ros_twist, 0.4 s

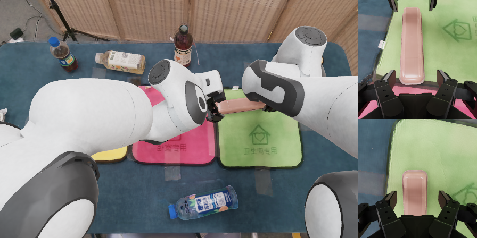R 630 -283 58, 0 0 -100, -97 -24 0, 69. L 590 -130 54, 13 -56 -82, -98 -22 -1, 68. Camera 235 -11 836, 36 2 -93, 7 -100 1

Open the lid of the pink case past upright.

right_twist: {linear: {x: 0.000, y: -0.002, z: -0.018}, angular: {x: 0.00, y: 0.00, z: 0.00}}
right_gripper: {position: 0.068}
left_twist: {linear: {x: 0.006, y: -0.018, z: -0.023}, angular: {x: 0.00, y: 0.00, z: 0.01}}
left_gripper: {position: 0.068}
